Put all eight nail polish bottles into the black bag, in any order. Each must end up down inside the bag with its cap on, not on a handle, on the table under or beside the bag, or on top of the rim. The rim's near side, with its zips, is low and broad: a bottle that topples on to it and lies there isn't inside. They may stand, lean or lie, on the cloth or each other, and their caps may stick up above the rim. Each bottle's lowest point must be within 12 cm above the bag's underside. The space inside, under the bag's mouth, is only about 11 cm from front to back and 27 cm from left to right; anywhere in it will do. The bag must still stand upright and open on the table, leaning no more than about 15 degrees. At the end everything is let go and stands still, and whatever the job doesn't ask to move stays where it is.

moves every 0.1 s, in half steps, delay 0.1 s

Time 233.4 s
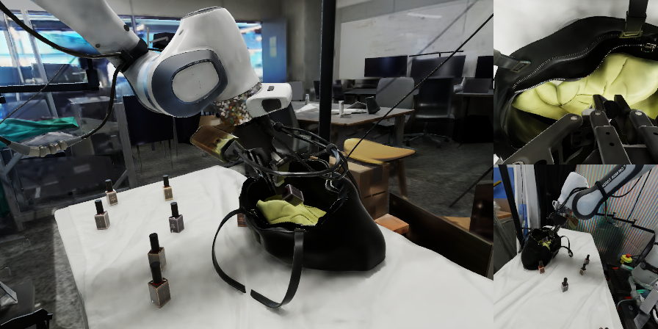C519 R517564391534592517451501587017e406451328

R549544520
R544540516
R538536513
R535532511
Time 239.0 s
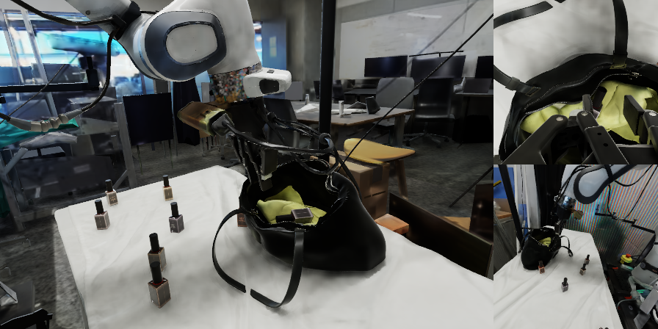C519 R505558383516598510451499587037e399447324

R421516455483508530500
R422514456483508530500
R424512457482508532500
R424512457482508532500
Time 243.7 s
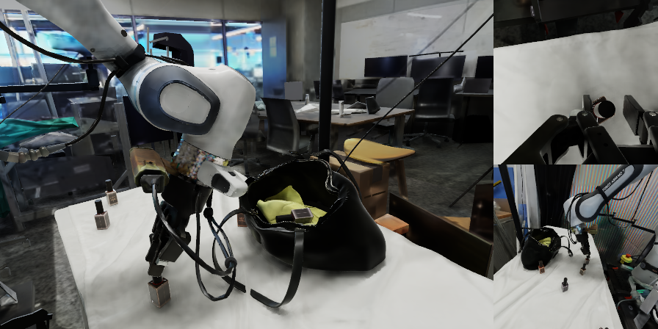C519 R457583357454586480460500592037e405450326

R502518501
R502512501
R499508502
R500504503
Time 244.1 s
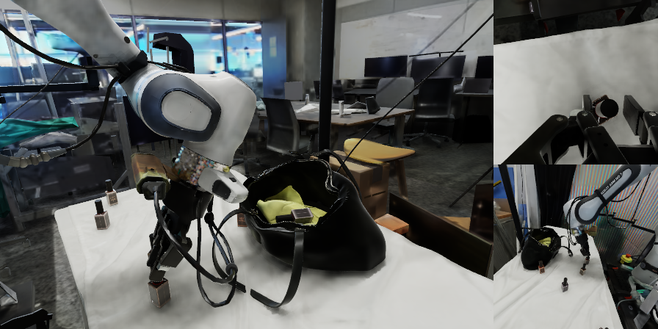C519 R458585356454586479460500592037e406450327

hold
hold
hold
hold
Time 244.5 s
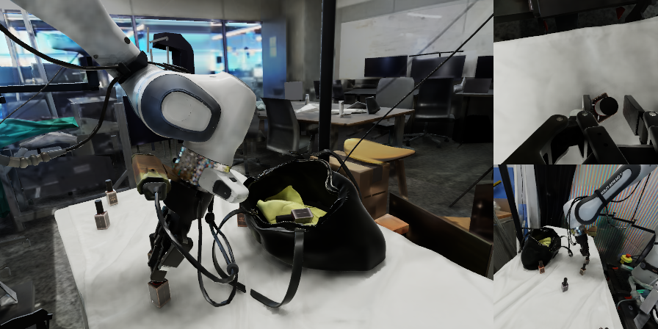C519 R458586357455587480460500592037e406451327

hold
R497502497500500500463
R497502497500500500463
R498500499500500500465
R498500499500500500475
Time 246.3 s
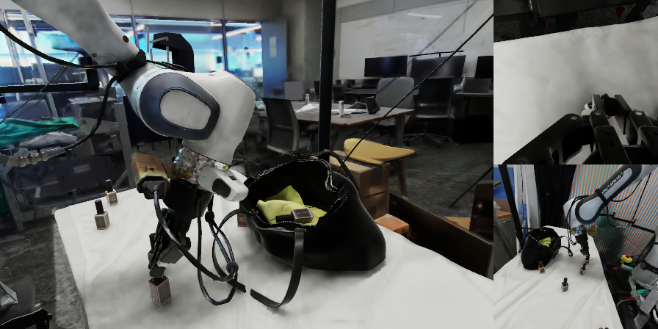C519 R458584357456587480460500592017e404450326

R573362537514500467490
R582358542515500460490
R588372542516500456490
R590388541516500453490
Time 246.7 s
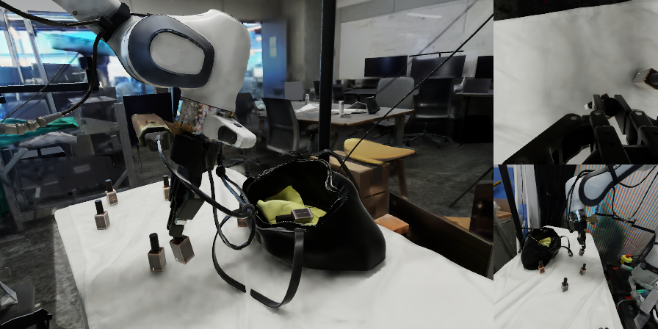C519 R469566363470595488459498591017e396445321

R586414540513502456490
R583432538512504461490
R582456539512504463490
R586472540511504465490
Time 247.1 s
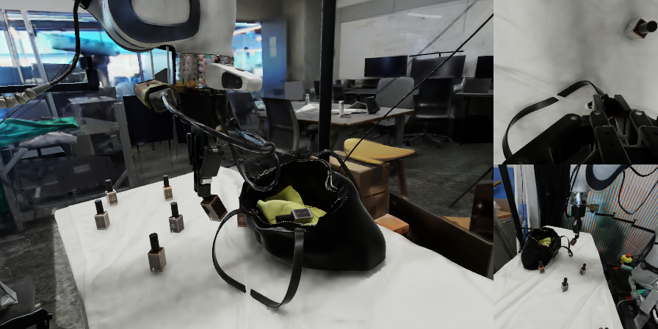C519 R482553370492600498459498591017e389442318

R588494542511504465490
R588510542510504466490
R588528542510502466490
R588540542508502468490
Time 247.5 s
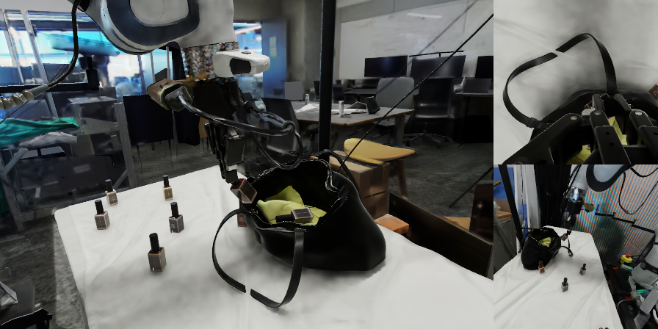C519 R492550375508600505459498591017e389442318

R590546538509502471490
R590546538509504474490
R596544535508504475490
R599542530506504477490
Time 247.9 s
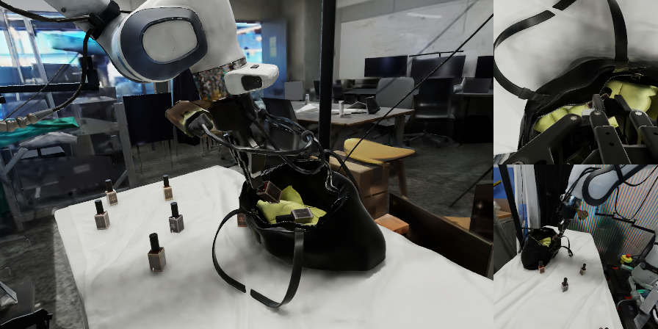C519 R505556382525596512458499591017e395445321

R604542529504504483490
R605542527503504487490
R586534522501502493490
R576536521
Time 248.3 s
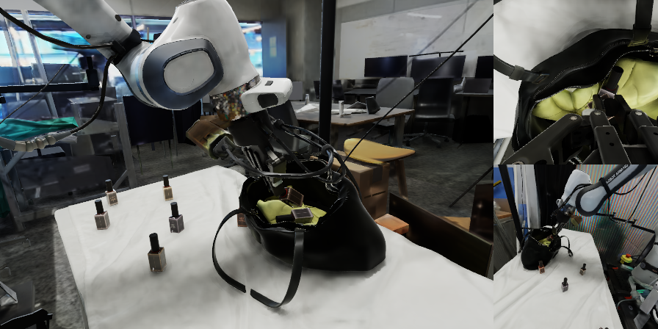C519 R516562385533593515459500591017e403449326

R566538518
R560536516
R555536515
R545526511
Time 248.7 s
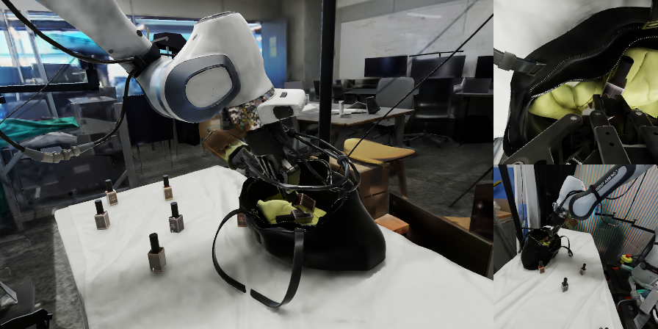C519 R521566387534593515459500591017e408452329

R541522510
R536520509
R535520508
R533520507
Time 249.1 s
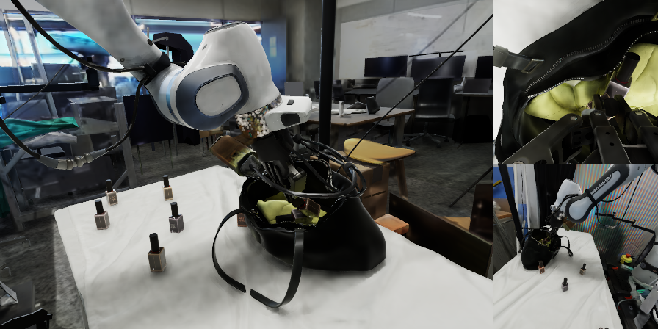C519 R525570388534593515460500591017e412455331

R533522507
R533522507
R530520507
R528516507
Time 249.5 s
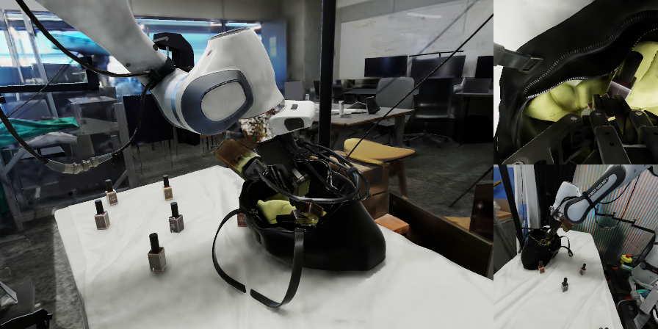C519 R526572389534593514460501592017e414457332

R523512506
R522508505
R520506504
R520506504
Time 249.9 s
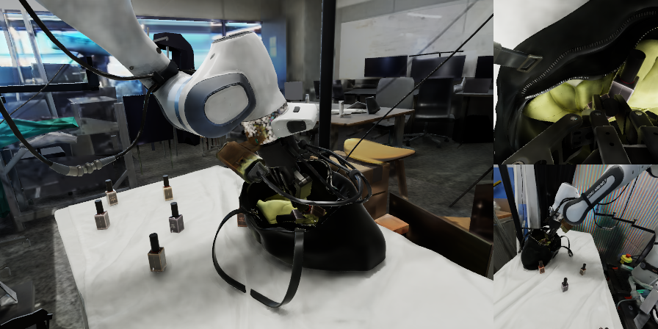C519 R527572389534593514460501592017e415458332

R516506503
R512506502
R506504502
hold
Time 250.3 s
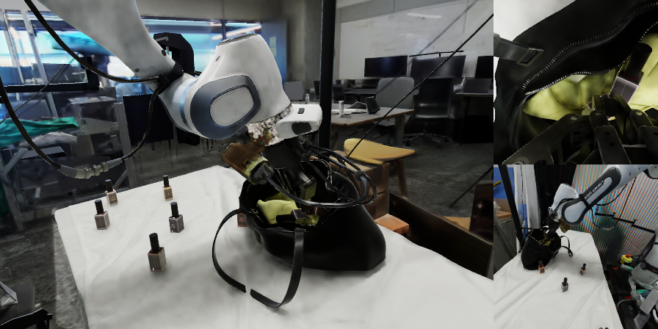C519 R530573389535593515460501592017e416459333

hold
R496500499
R495500496
R495500496
R495500496
R495500496
R495500496
R497500497
R497500497
R497498497
R497498497
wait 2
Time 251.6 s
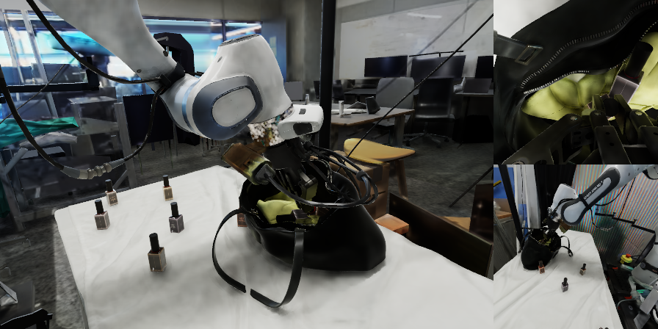C519 R530574390535593515459501591017e417459333

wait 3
R498498499500500500519
R498498499500500500519
R497498500500500500519
R497500500500500500512
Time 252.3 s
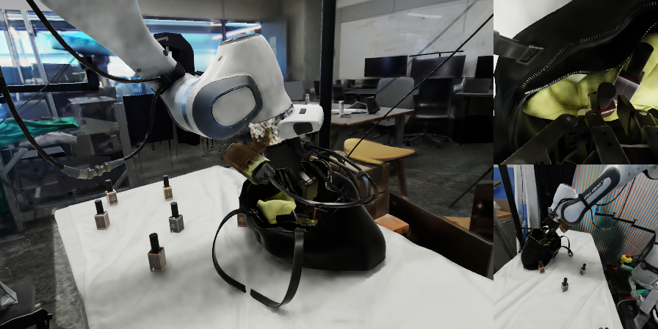C519 R530573389534593514460501591024e417459333

hold
hold
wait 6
R491472498
R482448493
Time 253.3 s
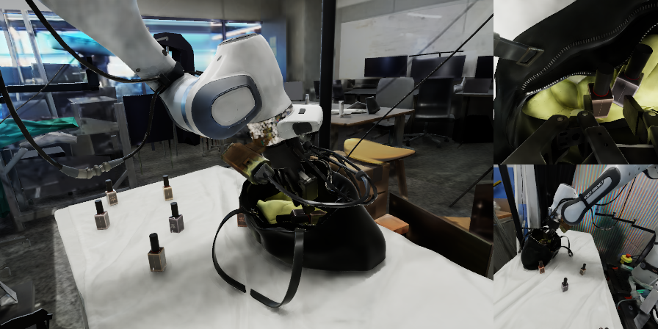C519 R530573389534593514459501591036e417459332

R456416487500502503500
R431396479499502504500
R411408478495502512500
R399428478493502518500
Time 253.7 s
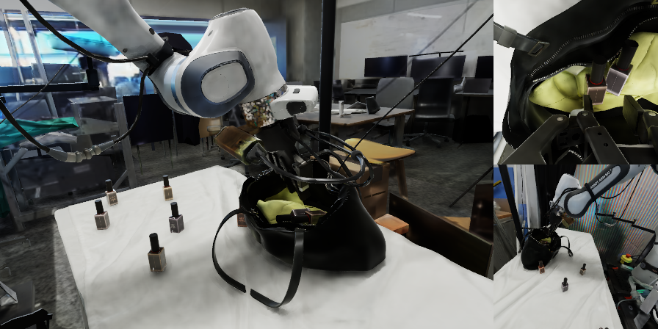C519 R525563388533593514459501591036e410454329

R393462484491504524500
R395488488490504528500
R398510491489506529500
R403522495489506529500
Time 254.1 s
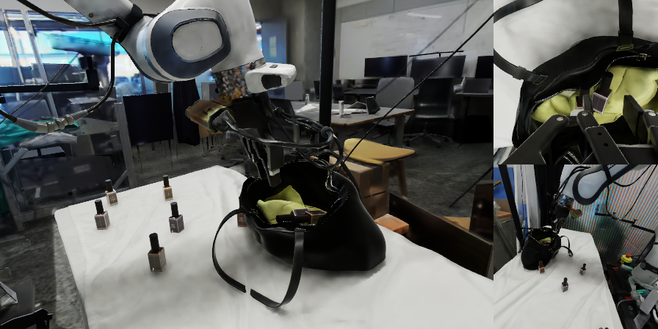C519 R510556385522597509459501591036e400447325

R406524497489506532500
R406524500488506534500
R407520503489506535500
R408518507491508536500
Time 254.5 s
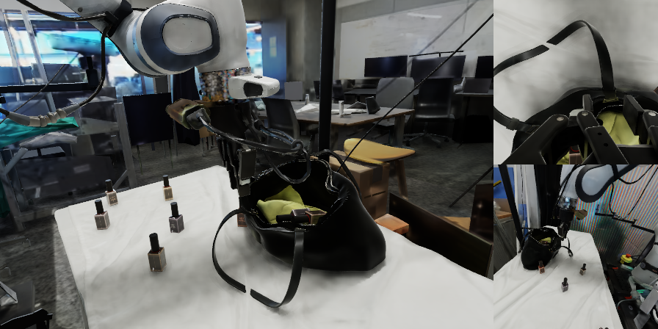C519 R495560382505600500460502591036e398446324

R409514510491508536500
R409512513491508536500
R412510515491508536500
R412512518491508536500
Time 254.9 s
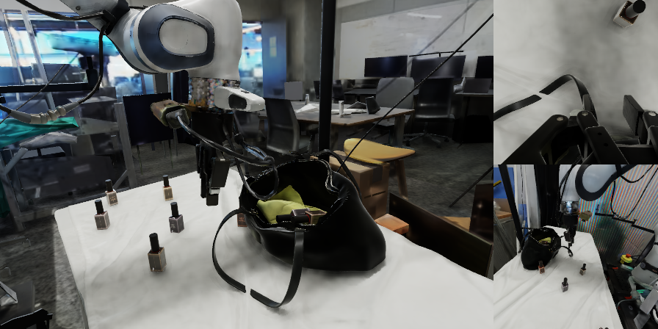C519 R481563380489599493461502592036e397446325

R415512518490508534500
R417516519490508534500
R418524520492508532500
R422530521493508530500
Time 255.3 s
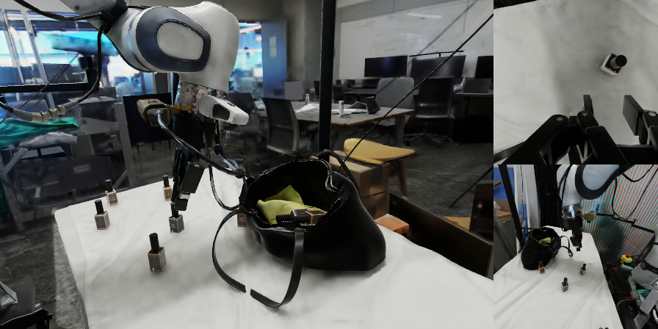C519 R466564378471595486461502592036e397446325

R447528523495506522500
R458534522496506517500
R465538523497508516500
R468538523499508514500
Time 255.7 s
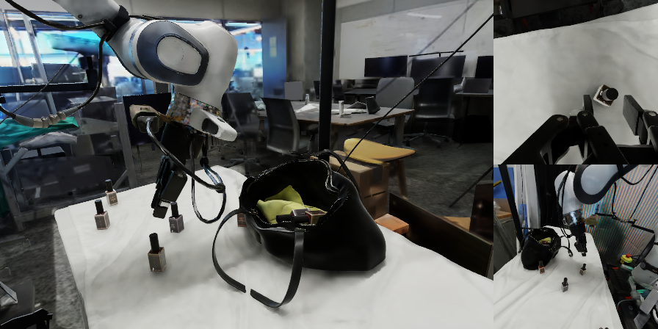C519 R455568378459589481462502592036e398447327

R471538523498508512500
R482528524501506508500
R490526525501506506500
R497524526502506504500
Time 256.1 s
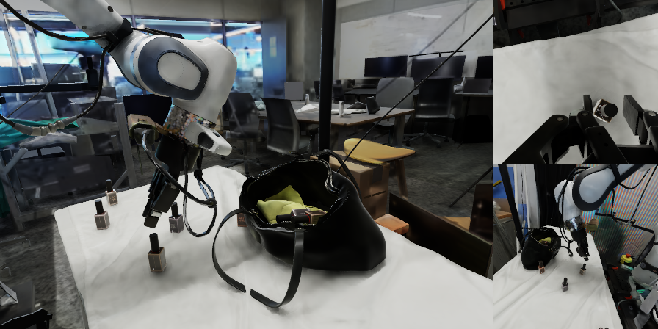C519 R451572377455587480462502592036e400448329

R498526524503508503500
R500528526504508501500
R500530526504508501500
R503532528504506498500
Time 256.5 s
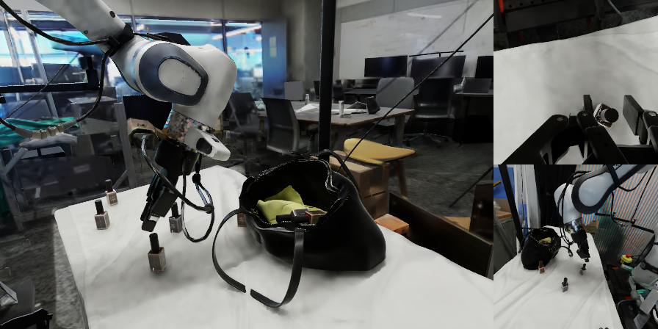C519 R449574377454586479462502592036e401449329

R504530529504506498500
R504524529504506498500
R507520529504506498500
R508516528504506498500
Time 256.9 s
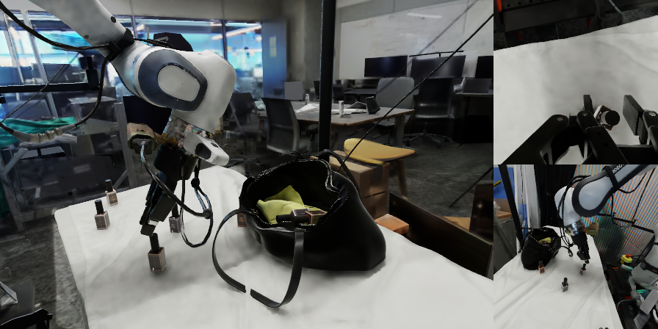C519 R449576377453586479462502592036e401449330

R508514528504508498500
R508514528504508498500
R506512524503506500500
R507510516
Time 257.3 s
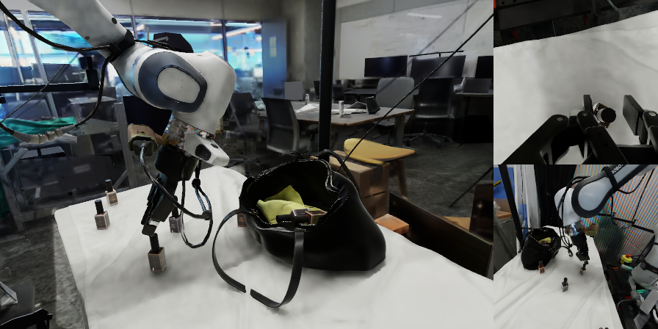C519 R449577379454586481463501593036e402450330

R507504511
R508500506
R506498502
R503496500
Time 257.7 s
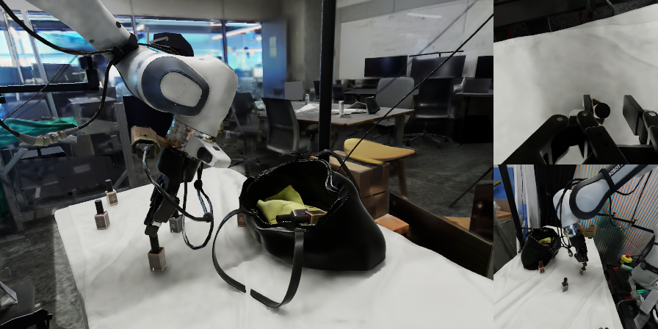C519 R449578380453587482465501594036e403450331

R500496497
R497498497
R497498497
R497498497
R497498497
R497498497
R497498497
R497498497
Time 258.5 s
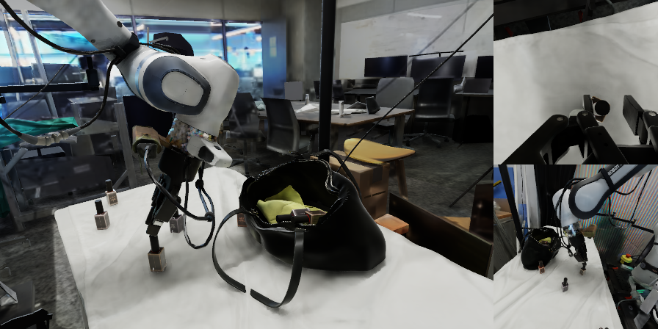C519 R450578381453587482465501594036e403451332

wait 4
R501512498
R501522498
R501530498
R501534498
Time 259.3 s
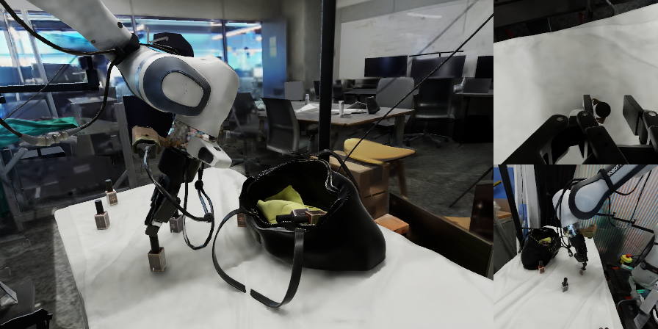C519 R449579380453586481465501594036e403451332

R504536501
R506534502
R505532504
R505532504
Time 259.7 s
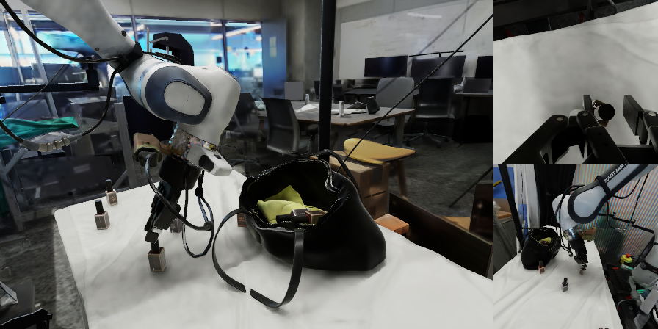C519 R449582380452586481465501594036e405452333

R505528504
R505522504
R503516503
R506512502
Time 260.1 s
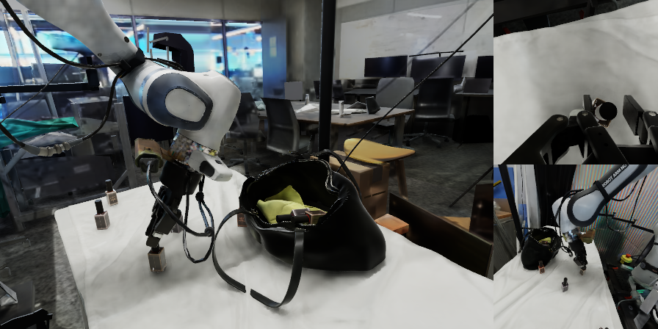C519 R449584380452585481465501594036e406453334

R506510502
R502510501
R500508500
R498504499
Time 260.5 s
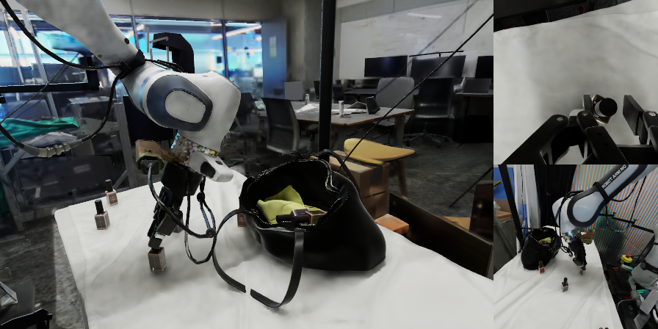C519 R450585380453586482465501594036e406453334

hold
hold
hold
R500498500500500500463
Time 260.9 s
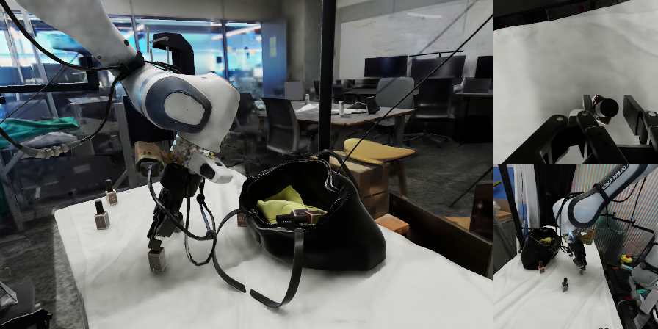C519 R450586380453586482465501594036e406453334

R500498500500500500463
R500498500500500500466
R500498500500500500475
R500498500500500500482
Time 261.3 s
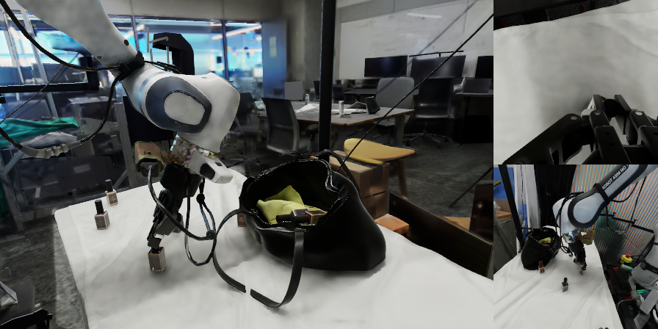C519 R450586380453586482465501593017e406453334

R500498500500500500482
R500498500500500500482
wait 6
R504470501501500498490
R510442500501500496490
R538408501504502485490
R561380499508506475490
R585366495508508465490
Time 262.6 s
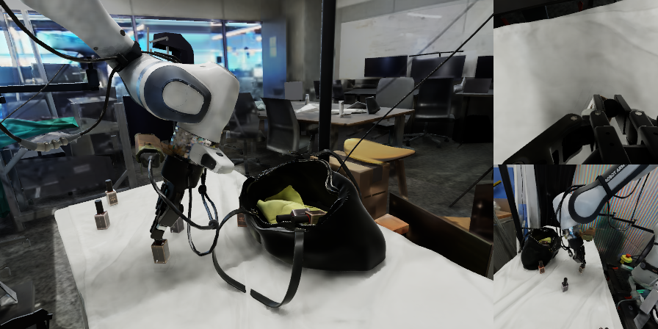C519 R453580382457589484465499594017e403451332

R597364490507510457490
R600380486506510453490
R600398489507510451490
R596424491507510454490
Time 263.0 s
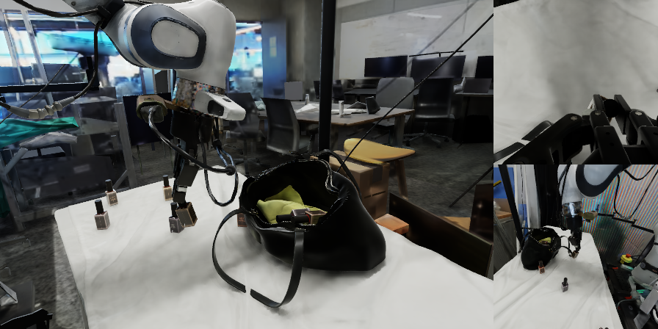C519 R467560383475597492468499595017e395445325

R591444490506510458490
R591466487505510460490
R595480485503510461490
R597500487505510463490
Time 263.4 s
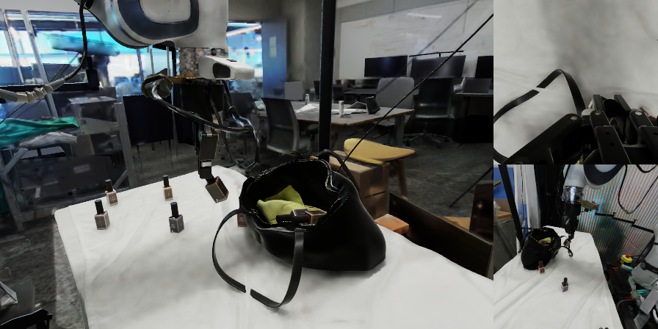C519 R481551383496600499472500596017e390443321

R597516487505510463490
R595530488504510464490
R597542492504510467490
R599548496503510468490
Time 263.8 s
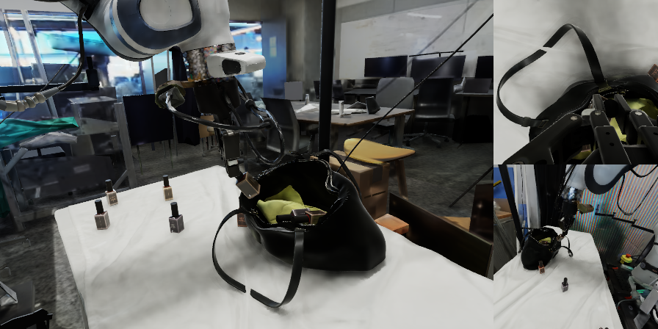C519 R495551383515599504476500597017e391443321

R599550499504508470490
R602550502503508471490
R601548503503508474490
R603548505501506480490
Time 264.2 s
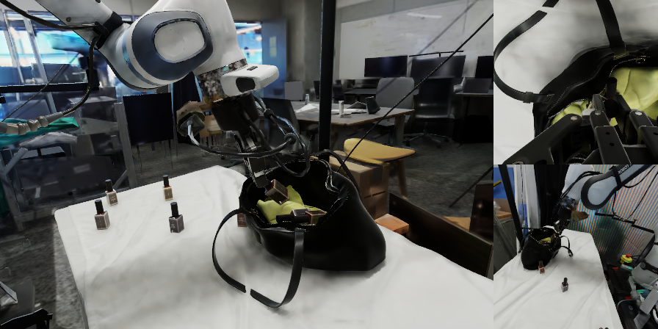C519 R508557383530595506480500598017e397446324

R602544509501504486490
R583534509499502492490
R575538510
R566538511
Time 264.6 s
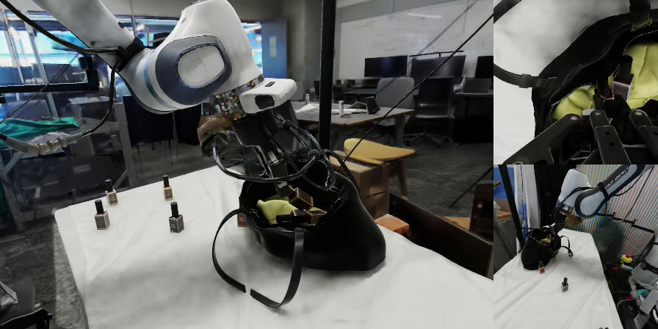C519 R518561383536593507481499598017e404449327

R559540510
R555538509
R548536508
R542532506
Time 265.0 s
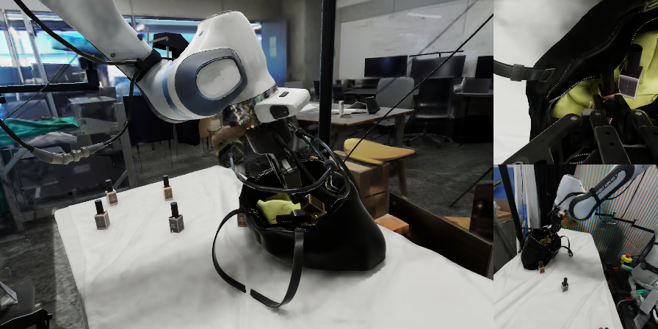C519 R524566384536593507482500598017e409453330

R536528507
R532528506
R529530506
R526532506
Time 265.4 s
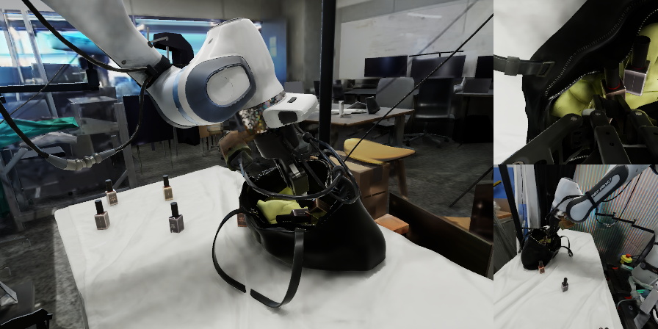C519 R528568384537593507483500599017e412456331

R523532506
R519528505
R516524506
R513516506
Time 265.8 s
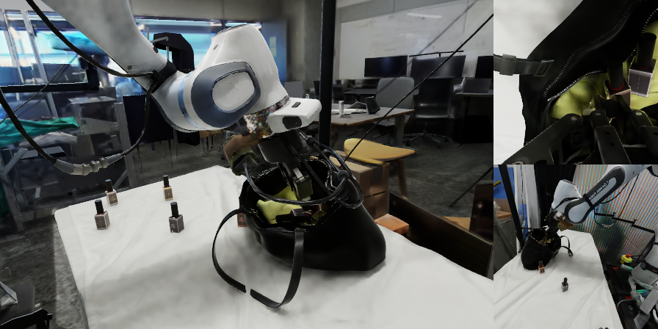C519 R530570384537593506483500599017e414457332

R512514505
R510512503
R507508504
R505504504
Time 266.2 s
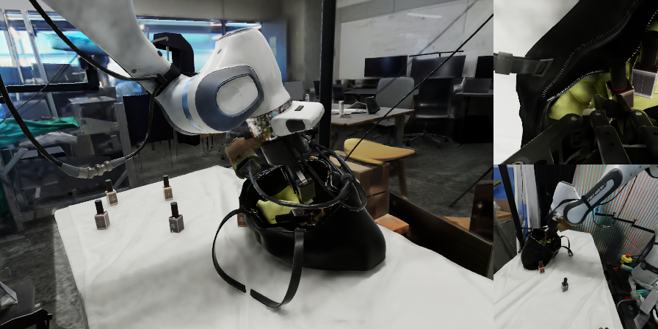C519 R531572385537593506482501598017e416458333

hold
hold
hold
R497500497
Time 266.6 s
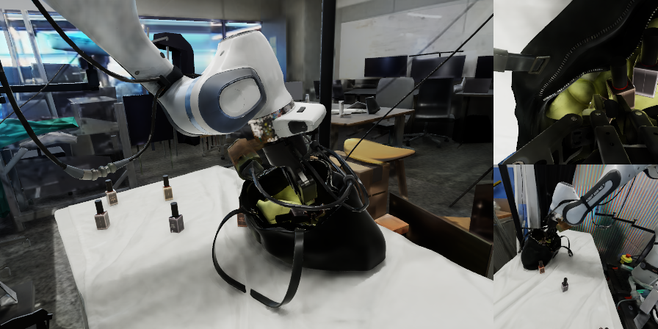C519 R532572385537593507481500598017e416459333

R497500497
R497500497
R497500497
R497500497
R497500497
R497500497
R497500497
R497500497
R497500497
R497500497
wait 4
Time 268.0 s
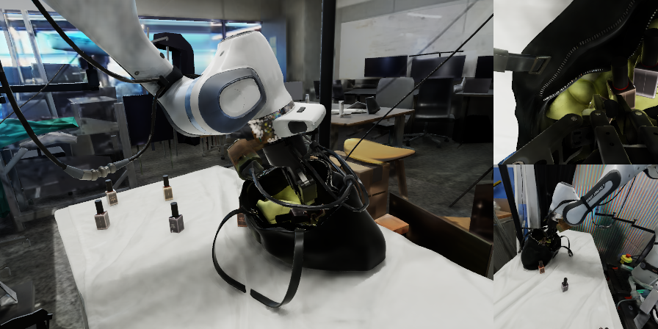C519 R532572385537593506481501598017e416459333

R497498497500502500520
R498498499500500500520
R498498499500500500520
R498496499500500500512
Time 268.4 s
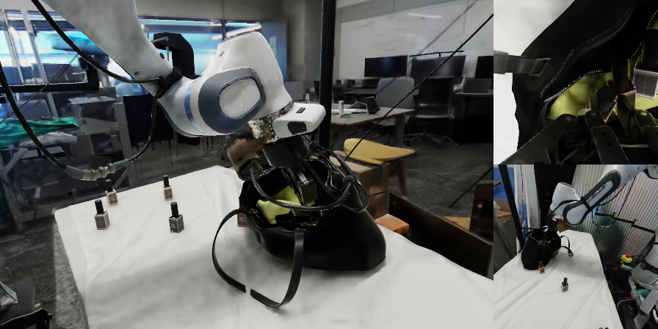C519 R532573385537593506482501598029e416459333

R500496500
R500496500
hold
hold
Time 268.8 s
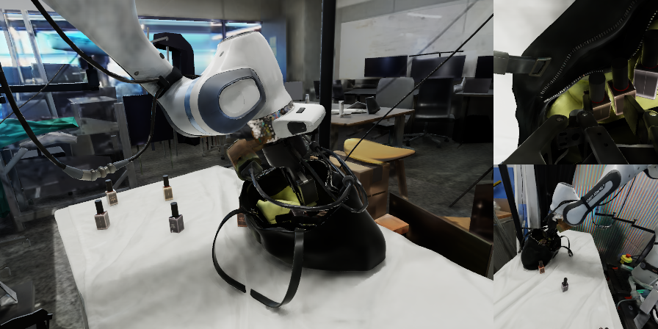C519 R532573385537593506482501598037e416459333

hold
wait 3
R488476498
R478448495
R453418497499500502500
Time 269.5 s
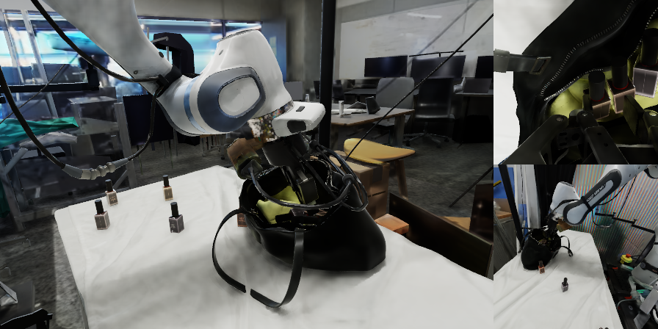C519 R532571385537593506482500598037e415458332

R429396501498498506500
R409410513495496512500
R400430521494494516500
R396464528492494522500
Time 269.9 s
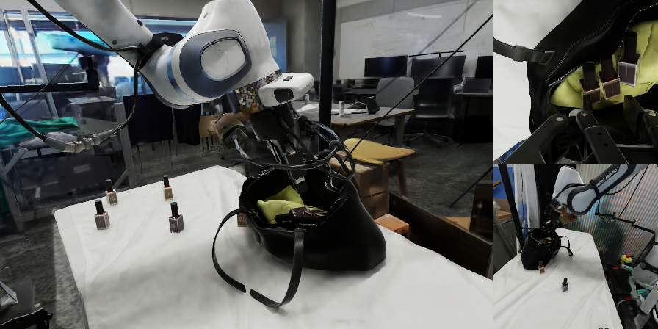C519 R524558385535594505481501598037e408452329

R399490534494492526500
R404512540493492530500
R408522546494492532500
R412526549493490533500
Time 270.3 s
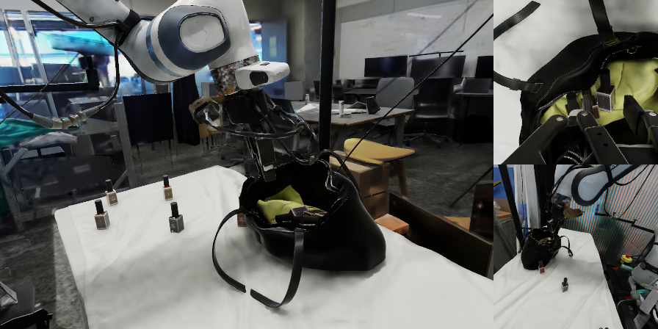C519 R509556389523597501478504597037e401448327

R417524553493488533500
R420520556492486535500
R425520560493486536500
R428522562492486538500
